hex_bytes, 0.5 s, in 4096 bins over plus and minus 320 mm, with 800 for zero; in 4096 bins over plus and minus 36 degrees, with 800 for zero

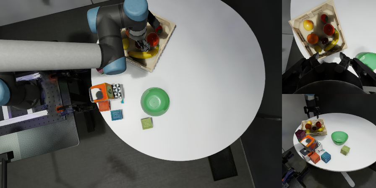R -13 802 312, 0 100 0, 64 0 -77, 77. Camera 990, 0 100 8, 100 0 0

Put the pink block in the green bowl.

5097667EA8037FE8F1174
